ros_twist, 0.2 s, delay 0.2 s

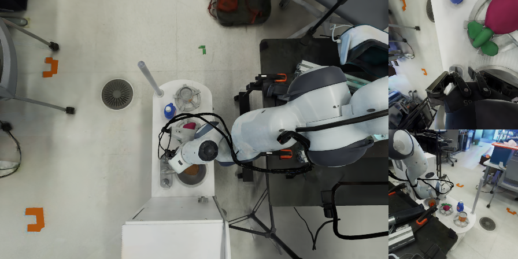R 682 160 41, 43 4 -90, -90 4 -42, 37. Camera 581 166 1035, 0 -13 -99, -100 -3 0

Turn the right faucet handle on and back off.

twist: {linear: {x: 0.001, y: -0.001, z: -0.002}, angular: {x: 0.00, y: 0.00, z: 0.00}}
gripper: {position: 0.036}
